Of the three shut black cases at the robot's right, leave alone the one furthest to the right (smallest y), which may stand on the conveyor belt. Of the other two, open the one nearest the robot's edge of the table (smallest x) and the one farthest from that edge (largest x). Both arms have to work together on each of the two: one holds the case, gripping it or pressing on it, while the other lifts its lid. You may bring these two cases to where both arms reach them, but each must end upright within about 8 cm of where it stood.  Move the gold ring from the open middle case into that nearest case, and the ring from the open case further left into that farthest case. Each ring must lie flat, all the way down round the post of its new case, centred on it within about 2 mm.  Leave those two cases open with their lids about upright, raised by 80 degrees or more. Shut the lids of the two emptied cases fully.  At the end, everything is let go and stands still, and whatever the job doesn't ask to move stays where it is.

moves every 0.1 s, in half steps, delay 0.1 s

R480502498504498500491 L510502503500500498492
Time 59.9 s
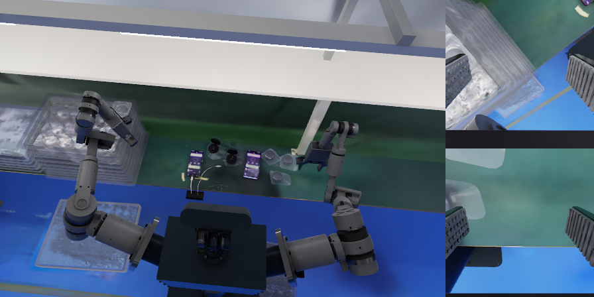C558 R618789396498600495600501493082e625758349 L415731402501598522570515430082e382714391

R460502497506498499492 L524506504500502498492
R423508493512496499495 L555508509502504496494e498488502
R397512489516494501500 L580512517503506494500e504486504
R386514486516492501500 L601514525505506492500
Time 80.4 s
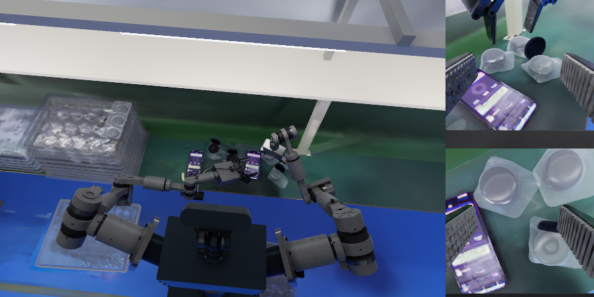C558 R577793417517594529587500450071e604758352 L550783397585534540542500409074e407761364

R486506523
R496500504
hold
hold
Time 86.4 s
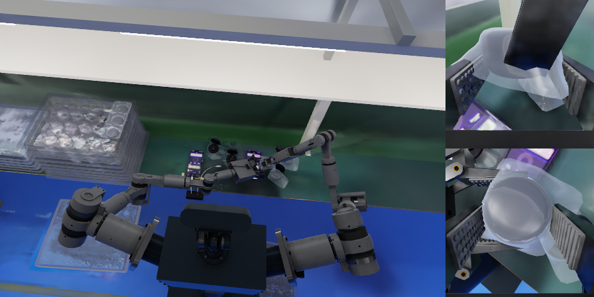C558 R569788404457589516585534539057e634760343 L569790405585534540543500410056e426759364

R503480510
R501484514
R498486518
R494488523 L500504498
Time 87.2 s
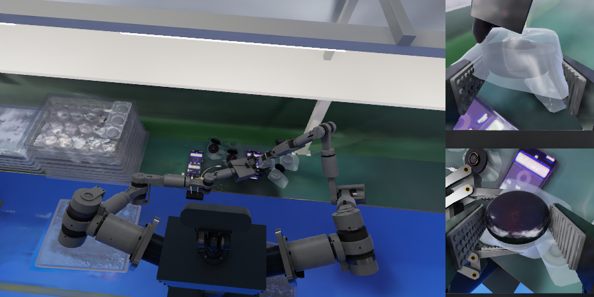C558 R568783410458589515585534539057e632755349 L568790407584535542545501411056e426759364

R488500523
R488500521 L502498496
R493502513
R498500504
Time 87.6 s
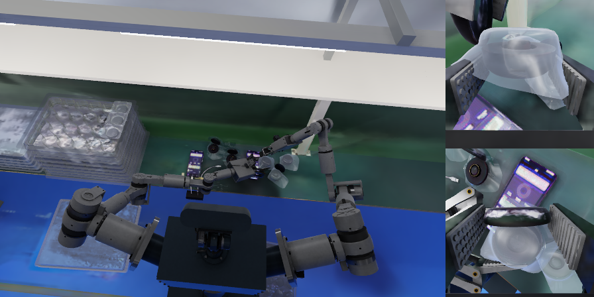C558 R566783415457589515585534540057e630754352 L568792407584536542545500411056e426759364

hold
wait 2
R500500498500500500495 L500500500500502500507
R502500496500500500495
R502500496500500500495 L500500500502500500520
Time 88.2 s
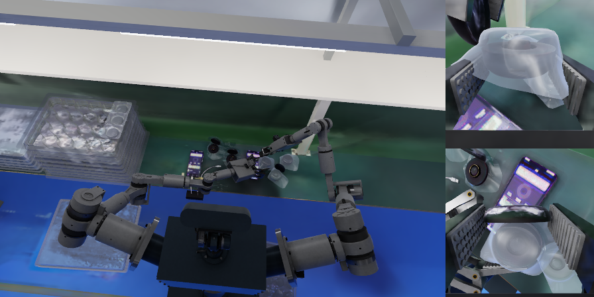C558 R566783415457589515585534539056e630754352 L568792406584536541544500410056e426759364

R502500496500500500507 L500500500500500500520
R521502510500502500500 L479492488498500500516e477490518
R540504525 L456482482500500500506e454490522
R540514543503524484500 L420472477500500502493
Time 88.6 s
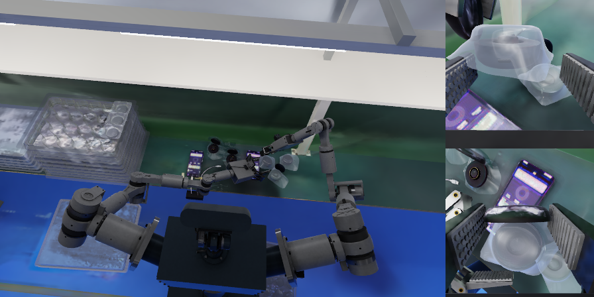C558 R569783417457589517586534539056e629753353 L565788402585535540543500410074e420756367

R529524554503544470500 L393464475498498504495
R517522557505546467500 L375464497491498517493
R515522557503546470500 L371464517486498529493
R510530551504540472500 L366456534487496531493
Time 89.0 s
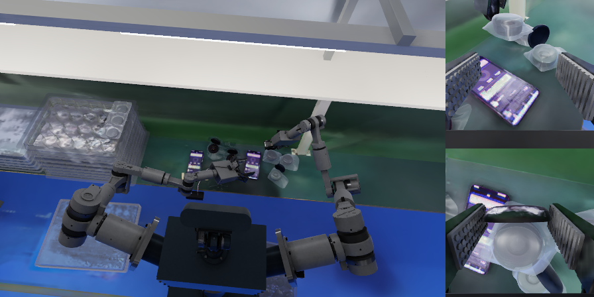C558 R577789430488595529599511505056e624751356 L539782401579548539545499411066e402744377

R508536542502534476500 L373458535486496529493
R504550524501518486500 L369462541487496531493
R501562510 L368468550485494531493e428382526
R500548502 L374476551488496525493e422412503
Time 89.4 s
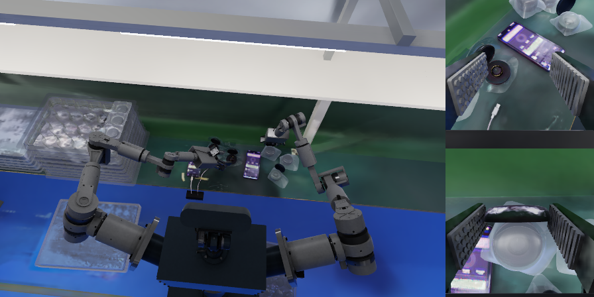C558 R577796437503595532600500490056e616750359 L515775406566567534546499411055e388719389

R500532496 L375484559490496521493
R500514498500500500514 L375498567492494519495
R500506498500500500512 L376504575491494517493e430448478
R500502498500500500509 L384512574491496517493e446466477
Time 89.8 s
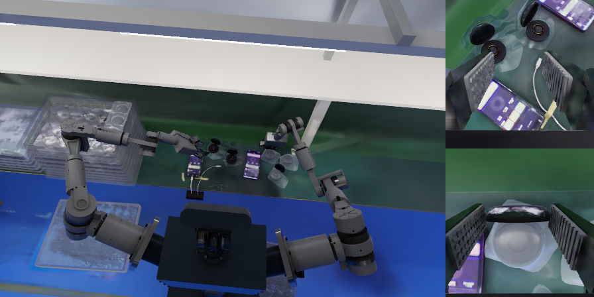C558 R578803436503595532600500490065e616752357 L485774419552581528547500412045e372701388

L397514567493496515495
L426510549495496510493
L451506534497496508493
L475502518498498504495
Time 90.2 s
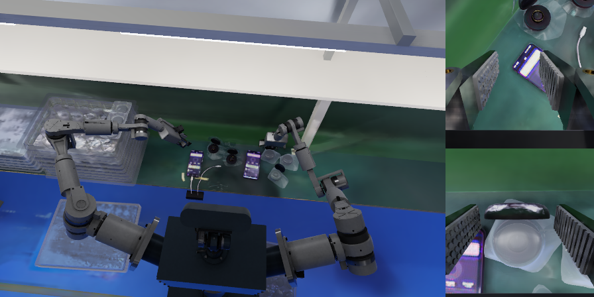C558 R578803436503595532600500490066e616752357 L468778430543587525550500413034e364696385

L497498506500500500493
L500498502500500500493e498510498
L500498502500498500495e498510498
L502498502500498498493
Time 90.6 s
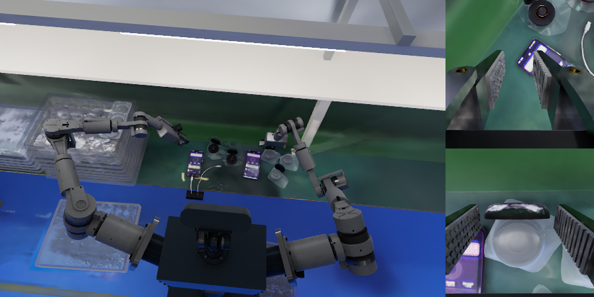C558 R578803436503595532600500490066e616752357 L468777430543587525550500413024e364696385

L500500502500500500493
L498500502500500500493
L500498502500500500493
L500500500500500500493
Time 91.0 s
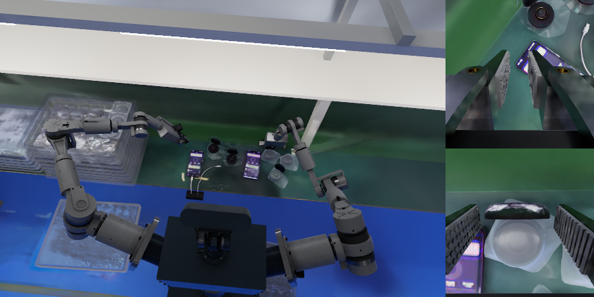C558 R578803436503595532600500490066e616752357 L468777431543587525550500413016e364696385

L502500500500500500494
L498500500500500500495
L500500500500500500495
L500502500500500500495
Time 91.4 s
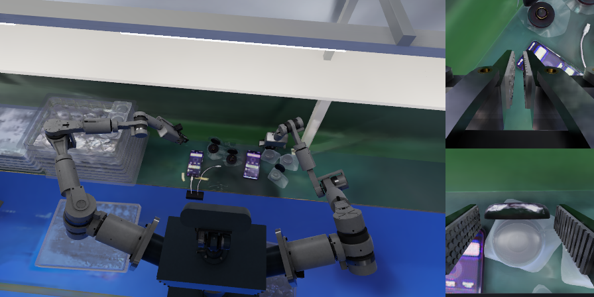C558 R578803436503595532600500490066e616752357 L468777431543587525550500413004e364696385

hold
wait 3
R499474494
R499448486
R477424484500500500495
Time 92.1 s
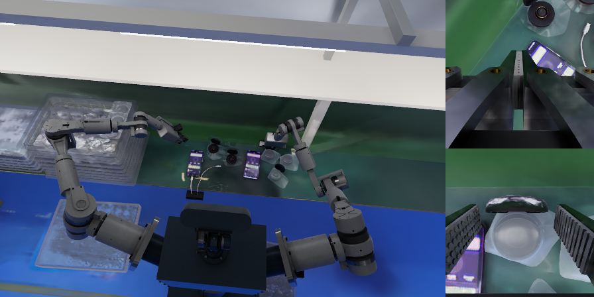C558 R578798434503595531600500490066e615751358 L468777430543587525550500413000e364696384

R456412484502498500495
R415422493504496502495
R387442496504496500493
R371462495506496499493
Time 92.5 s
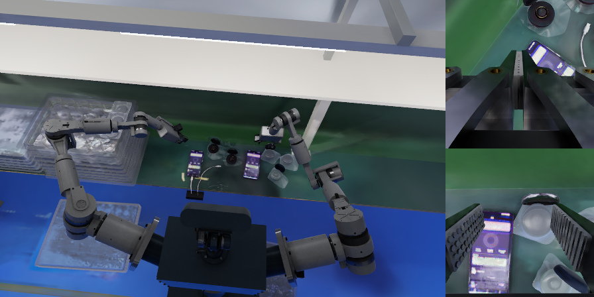C558 R566784432503594533600500491060e607745363 L468777430543587525550500413000e364696384

R369476497506496501493
R367488495504494502493
R367494495504494500493
R367508493504494500493
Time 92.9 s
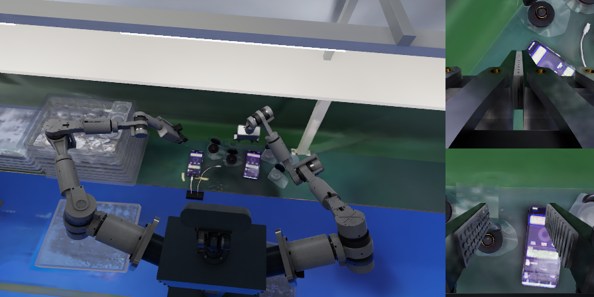C558 R539780432502593536600500494049e587740365 L468777430543587525550500413000e364696384

R369516493504494500493
R379534492504496500495
R383546492504496500493e433464488
R413544489e456464498
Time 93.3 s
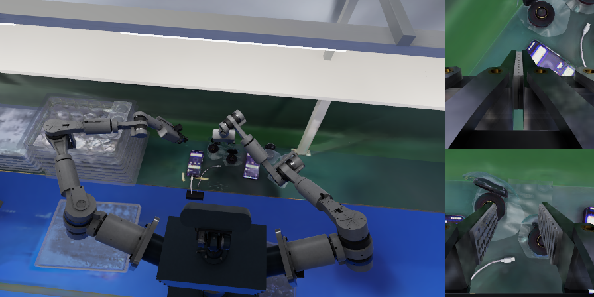C558 R509788431501592539600500497038e568734361 L468777430543587525550500413000e364696384

R446532497
R472514498
R496504496
hold
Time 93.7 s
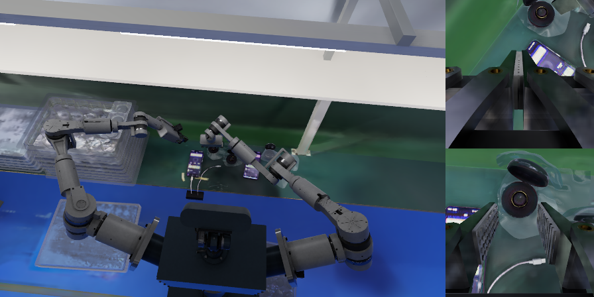C558 R501791430501592540600500498036e562730360 L468777430543587525550500413000e364696384

hold
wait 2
R501516508504496500500
R501532516508494499500
R504548520510492499500
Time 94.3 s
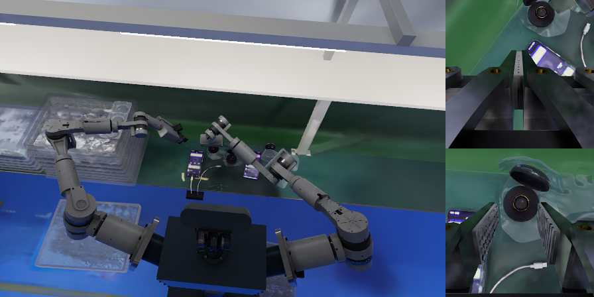C558 R501793432500590543600500500036e564731361 L468777430543587525550500413000e364696384

R504554522510492501500e529514508
R506550522e519496512
R506538526
R504530520
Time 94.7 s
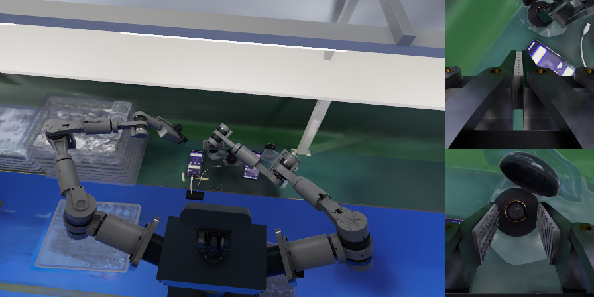C558 R502804437498588547600500503036e567733361 L468777430543587525550500413000e364696384

R501522510
R498510504500500500495e499482508
R498504500500500498495e503480512
R502498502500498498493
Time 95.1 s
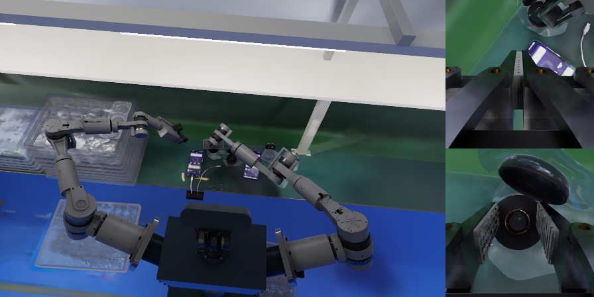C558 R501806439498588547600500504032e566731362 L468777430543587525550500413000e364696384

R500498502500500500493
R500500502500500500493
R500500500500500500493
R502500500500500500493
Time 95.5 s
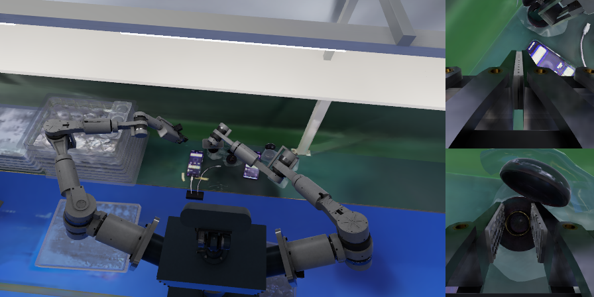C558 R501806439498588547600500504024e566730362 L468777430543587525550500413000e364696384

R500500500500500500495
R500502500500500500495
R500500500500500500507
R500486500
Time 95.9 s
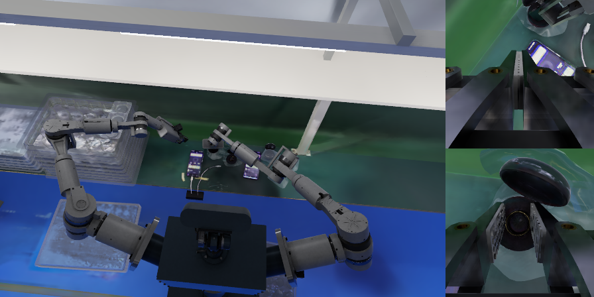C558 R501806439498588547600500504023e566730362 L468777430543587525550500413000e364696384

R500474500
R501460492
R500450482
R526440476e548492526
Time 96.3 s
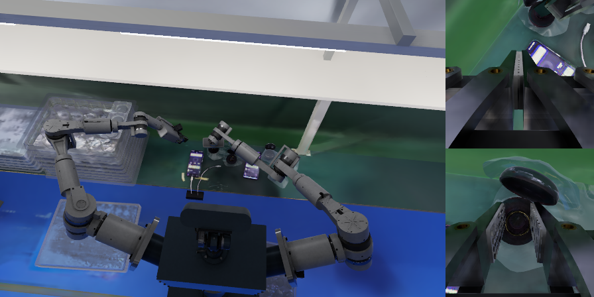C558 R502799436498589546600500504023e571729365 L468777430543587525550500413000e364696384

R554434471500502500500e573494534
R593454480502504500500
R615478486502506500500
R625492485500506500500
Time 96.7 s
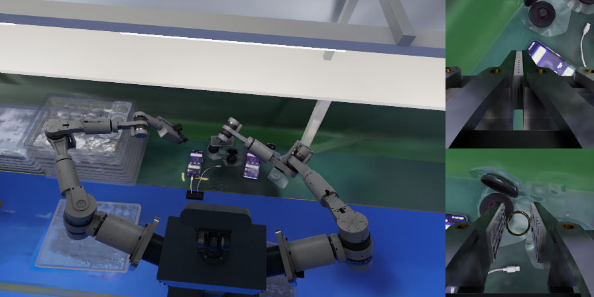C558 R519789431499588547600500501023e587730369 L468777430543587525550500413000e364696384

R623496487500508500500
R619496486502506500500 Le498512498
R623502483500506500500 Le498514498
R623504485500508500500e600528475 L513508509501504494500
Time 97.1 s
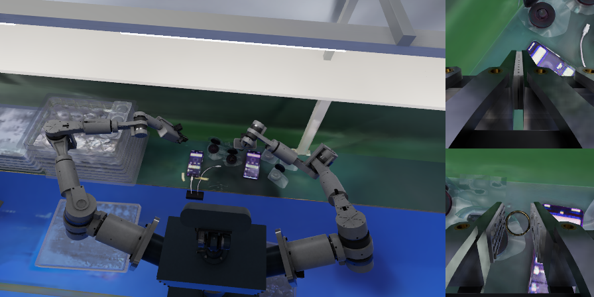C558 R544788427501588547600500497023e610735368 L468777430543587525550500413000e364698384

R625506483500508500500e602528469 L524514518505506490500
R621516484500506500500 L535528531507510485500
R617520488500506498500 L545536538508516481500
R587534505 L548540544508516479500
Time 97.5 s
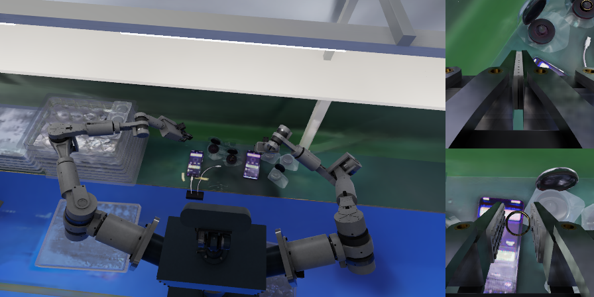C558 R570791424504589546600500492023e630739363 L476781438555579526541501409000e366704384

R554548521 L550540542508516479500
R526550524 L539534531507512483500
R512546525 L528524520505506488500
R503526516 L513514509501502494500
